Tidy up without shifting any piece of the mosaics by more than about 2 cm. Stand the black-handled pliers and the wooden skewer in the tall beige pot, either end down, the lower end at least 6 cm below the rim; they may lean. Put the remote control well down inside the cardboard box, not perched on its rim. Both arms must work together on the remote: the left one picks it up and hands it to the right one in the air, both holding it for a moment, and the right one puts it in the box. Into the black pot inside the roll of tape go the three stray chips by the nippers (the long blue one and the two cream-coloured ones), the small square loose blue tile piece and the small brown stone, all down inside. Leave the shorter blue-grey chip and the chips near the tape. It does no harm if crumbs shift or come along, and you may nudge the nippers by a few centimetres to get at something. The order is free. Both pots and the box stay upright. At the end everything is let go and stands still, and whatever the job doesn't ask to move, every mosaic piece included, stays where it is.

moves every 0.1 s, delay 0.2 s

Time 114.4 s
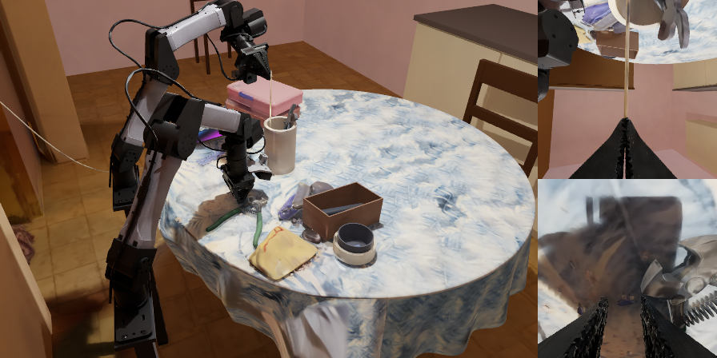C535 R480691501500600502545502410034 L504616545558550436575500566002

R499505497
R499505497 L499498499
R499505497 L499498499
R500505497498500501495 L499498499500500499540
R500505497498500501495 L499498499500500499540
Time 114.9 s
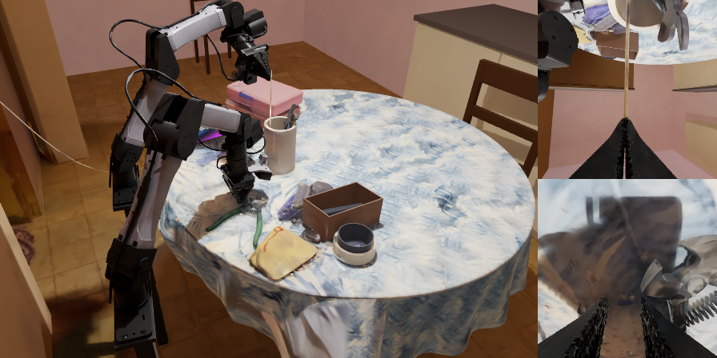C535 R480691501500600502545502410034 L504616545558550435575500566002

R499505497499500501491 L499498499500500499540
R498505499499500501491 L499496499500500499519
R498505499499500501491 L499495499500500499510
R497504500500500502491 L499495499
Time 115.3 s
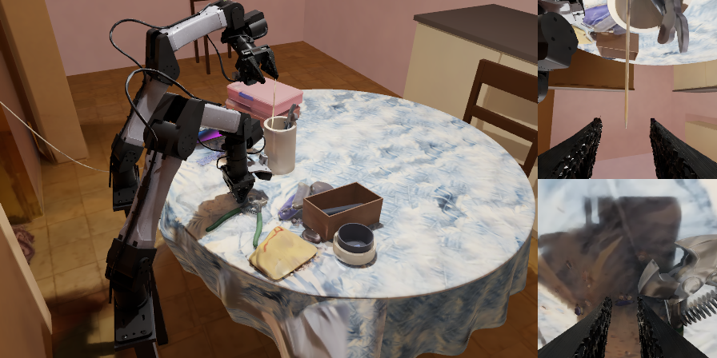C535 R481691500501600500545500411023 L504617545557550435575500566059

R498504500500500502491 L499495499
R498504500500500501492 L499495499
R498504500500500501495 L499495499
R498504500500500501495 L499495499
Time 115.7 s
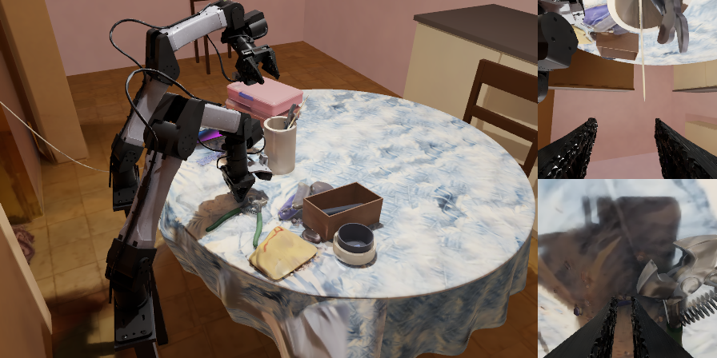C535 R481691500501600500545500411017 L504617545557550435575500566059

R498504500500500501506 L500495499
R498504500 L499495499
R498504500 L495486504500498497500
R498504500 L490479509499496496500
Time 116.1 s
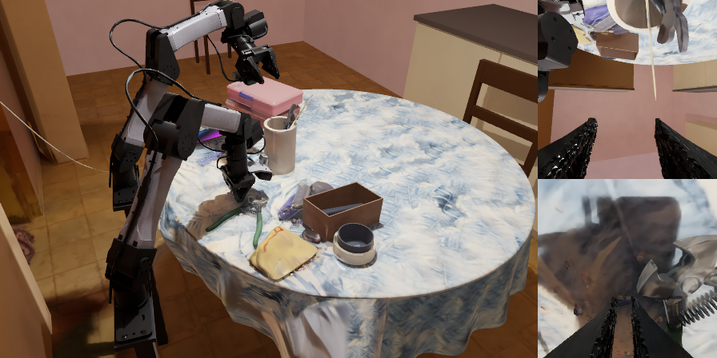C535 R481691500501600500545500411017 L504617545558550436575499566059

R498504499 L485471514500495494500
R498504499 L479466521501493492500
R498504499 L468470529501491492500
R498504499 L461477534501490493500
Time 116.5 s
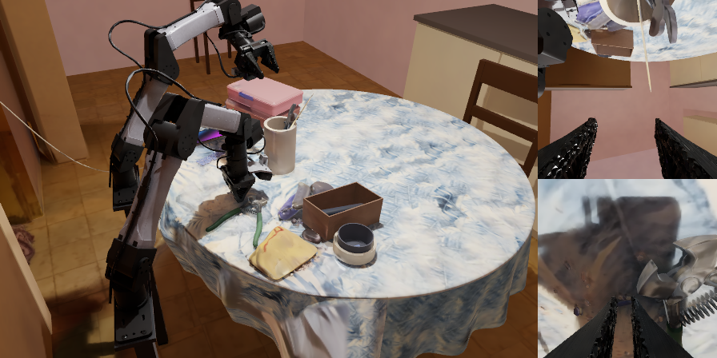C535 R481691500501600500545500411017 L502610551565548441570492571059

R498504499 L454484538500488494500
R498504499 L452491539500487495500
R498504499 L460496530499490496500
R498504499 L470497521499493496500
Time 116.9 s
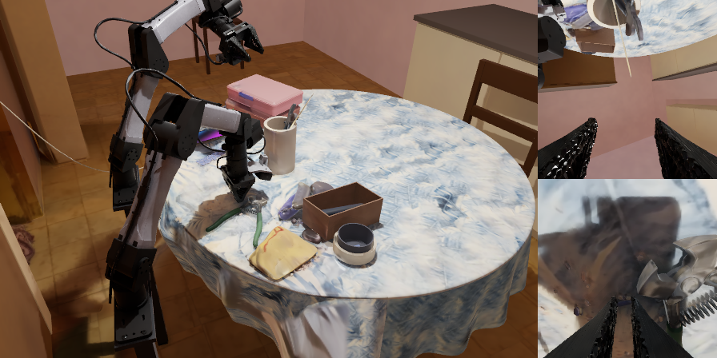C535 R481691500501600500545500411017 L488604566576545454557486581059

R498504499 L484498507499498497500
R498504500 L492500499
R498504500 L496500496
R498504500 L496500496
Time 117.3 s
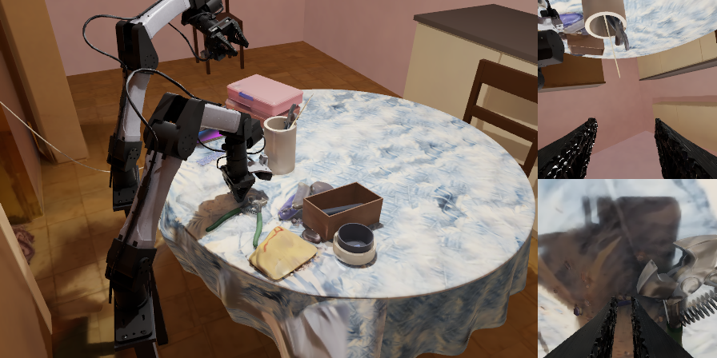C535 R481691500501600500545500411017 L483604570579544458553483583059

R498504500 L496500496497501500500
R498504500 L496500496497500500500
R498504500 L496501496497500500500
R498504499 L497501497
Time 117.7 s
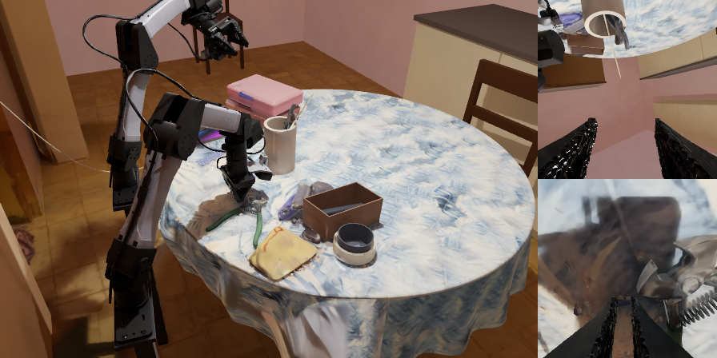C535 R481691500501600500545500411017 L483604569579543457554483583059

R498504499 L498499499
R498504499
R498504499
R498504499
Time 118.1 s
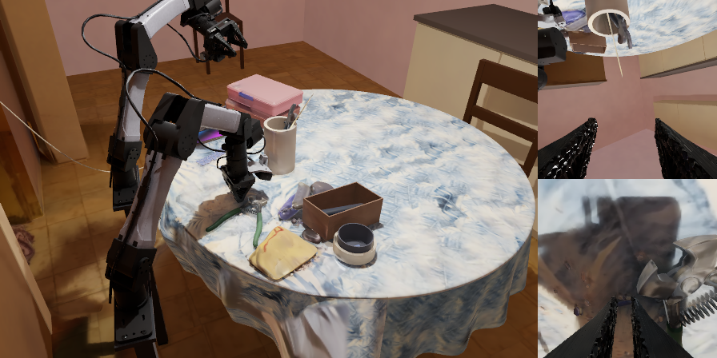C535 R481691500501600500545500411017 L482604569579542456554485583059

R498504499
R498504499
R498504499
R498504499
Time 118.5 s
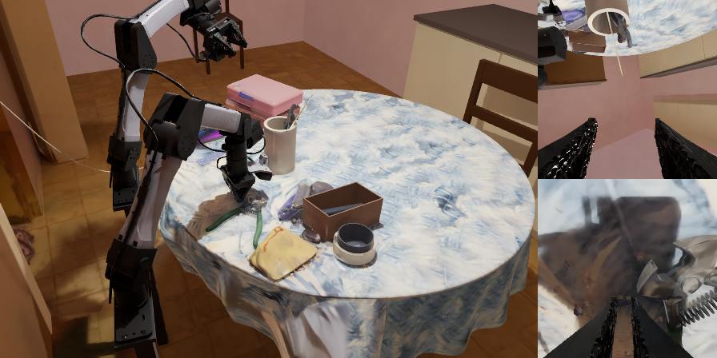C535 R480691500500600500545500411017 L482603569580542456554484583059

R498504499
R498504499
R497492497499499502500
R496480495498499502500
R502466488499498501500
R507453482501498500500
R523443465502500498500
R537431451504503496500
R553426445506505495500
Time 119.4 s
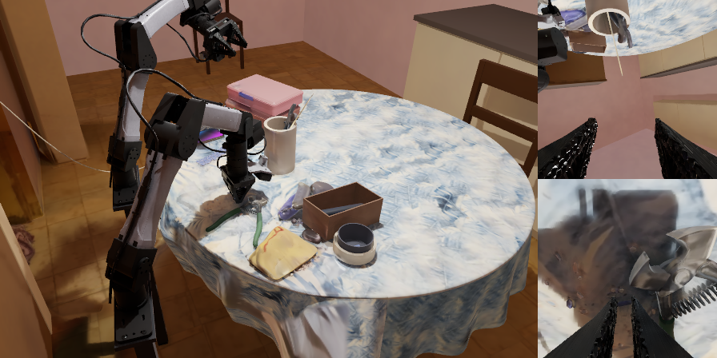C535 R482689496497600496546498411017 L482603569580542456554484583059

R560433443505506495500
R564445447503505495500
R567450453504503494500
R568456455504501492500
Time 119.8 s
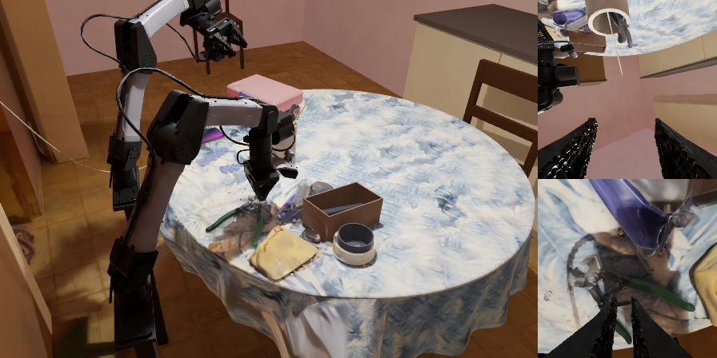C535 R506672477502600503535502406017 L482603569580542456554484583059

R567467454502500492500
R567476452501499492500
R570479453502499490500
R570486458502498488500
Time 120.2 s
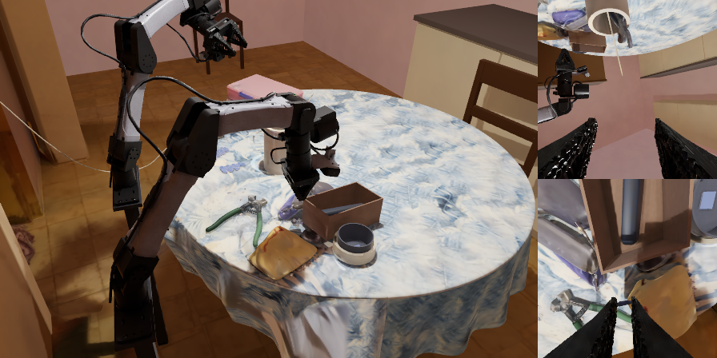C535 R529665465510599507531504405017 L482603569580542456554484583059

R569493464501497487500
R555508476500496489500
R544518486500496491500
R529519495500497493500
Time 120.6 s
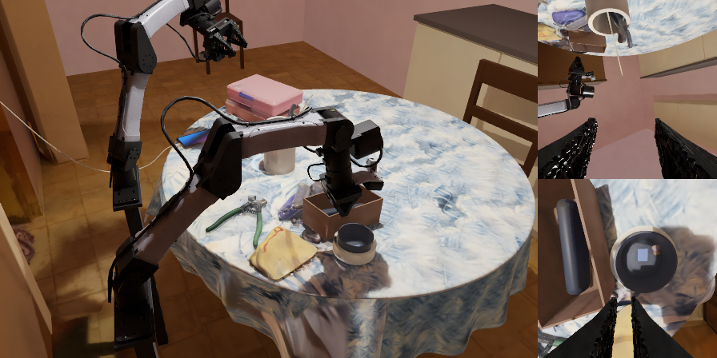C535 R553670450519598508530502404017 L482603569580542456554484583059

R527513504501497492500
R522508506502498491500
R518508505502499492500
R512507503502500493500
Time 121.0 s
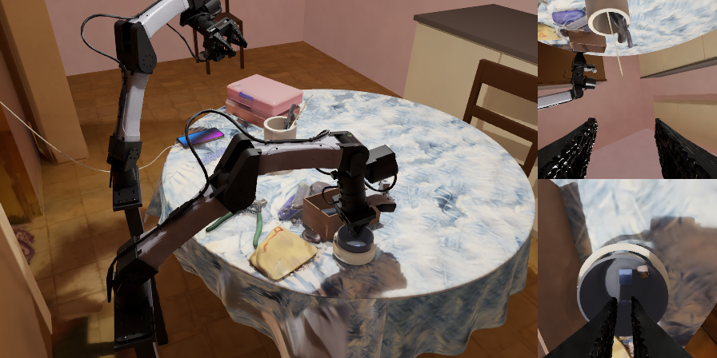C535 R557681449519598507532501405017 L482603569580542456554484583059

R506508501501500496500
R506500501501500496500
R508490503502500494500
R509487503502500494500
